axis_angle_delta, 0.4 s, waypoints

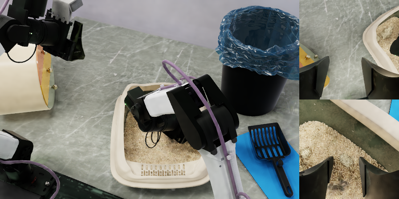R 317 -77 26, 70 -48 -53, -48 -87 14, 51. L 274 248 276, 78 -21 -59, -25 -97 1, 60. Camera -368 -250 903, 63 27 -73, 38 -92 -2

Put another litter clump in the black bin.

right position: -0.1 0.2 -0.2; rotation: -0.52 0.81 0.27 0.4; gripper: 1.1
left position: 0.0 0.0 0.0; rotation: 0.59 -0.80 -0.14 0.1
